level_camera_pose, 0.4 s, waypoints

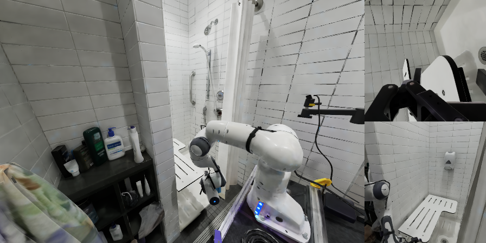R 185 868 871, 1 30 95, -4 95 -30, 76. Camera 575, -1 33 94, 100 4 0
R546717468501530595496595470076

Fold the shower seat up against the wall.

R547718469499529596495595471075
